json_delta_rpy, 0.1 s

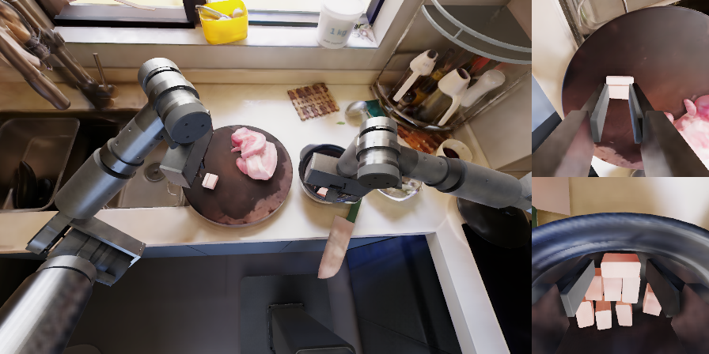R 459 -37 54, 1 0 -100, 30 95 0, 44. L 505 307 118, 2 5 -100, 96 -28 0, 17. Camera 249 172 654, 40 -6 -92, -4 -100 5

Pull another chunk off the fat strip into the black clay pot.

{"right": {"position": {"x": 1.1, "y": 1.4, "z": 17.1}, "rotation": {"roll": -0.1, "pitch": 0.0, "yaw": 0.2}}, "left": {"grip": 0.20}}
